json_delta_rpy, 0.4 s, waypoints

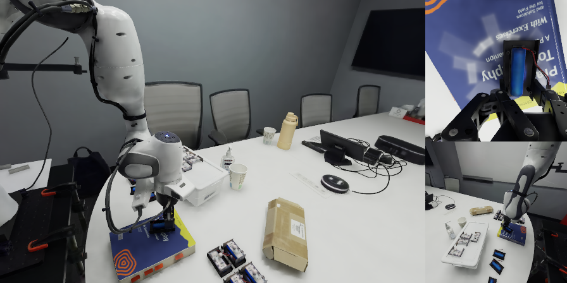R 459 -102 66, 0 1 -100, 30 95 0, 43. Camera 293 -611 664, 47 76 -45, 87 -49 8

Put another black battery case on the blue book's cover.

{"arm": {"position": {"x": -0.8, "y": 0.5, "z": -0.1}, "rotation": {"roll": 0.0, "pitch": 0.0, "yaw": -0.2}, "grip": 0.68}}
